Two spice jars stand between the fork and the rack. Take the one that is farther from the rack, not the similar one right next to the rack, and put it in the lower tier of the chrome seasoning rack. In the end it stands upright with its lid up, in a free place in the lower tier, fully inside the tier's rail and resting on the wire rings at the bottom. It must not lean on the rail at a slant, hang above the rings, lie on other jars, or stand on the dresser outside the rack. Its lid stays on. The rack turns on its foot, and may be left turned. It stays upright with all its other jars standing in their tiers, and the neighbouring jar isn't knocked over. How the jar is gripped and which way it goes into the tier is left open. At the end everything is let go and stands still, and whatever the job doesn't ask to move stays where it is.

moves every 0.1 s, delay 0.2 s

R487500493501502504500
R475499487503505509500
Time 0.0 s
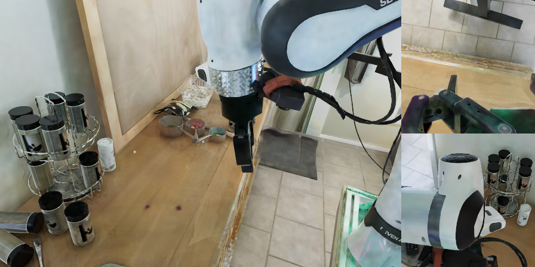C532 R530584361527596511484516403087e626483342

R462499480504507513500
R455499475505509515500
R454498474504509515500
R452499475504510515500
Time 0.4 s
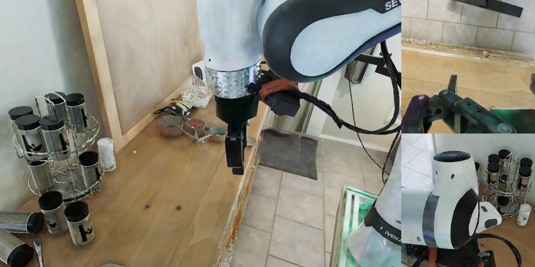C532 R523584357518597513478517404087e626483342

R451499477504510515500
R450500479505509515500
R449501480505509515500
R448501480505510515500
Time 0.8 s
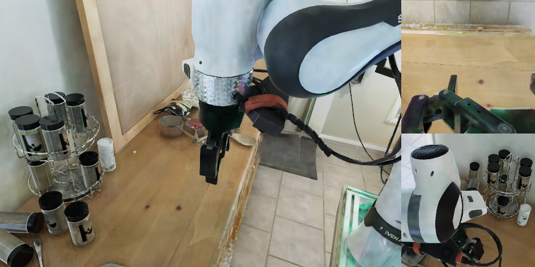C532 R510584350504599516467517407087e622482342

R449502481505510515500
R448503482505510515500
R447504484505510515500
R447504484504509515500
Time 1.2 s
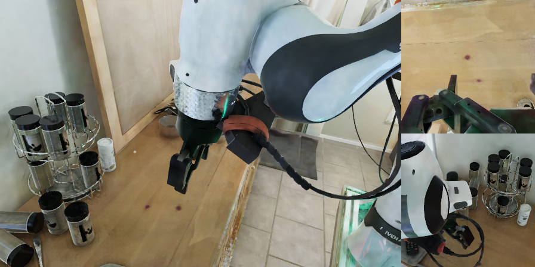C532 R497585344491597522456516412087e616483342

R446506485504509516500
R445507485503509516500
R446508485503510515500
R445509485502510515500
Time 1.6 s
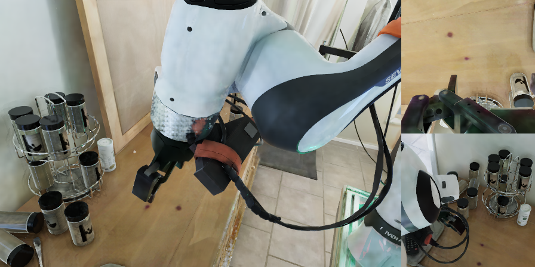C532 R483586339478593530447514416087e607483344

R444510486502510516500
R446511487502509515500
R458510489501506511500
R463510489500505509500
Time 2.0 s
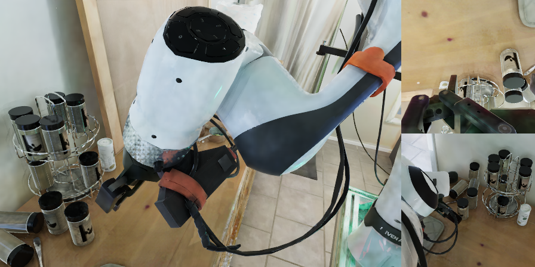C532 R470589336467587537438509422087e597486348

R468507491501505508500
R471505493501505508500
R474505496502505507500
R478504498502505505500
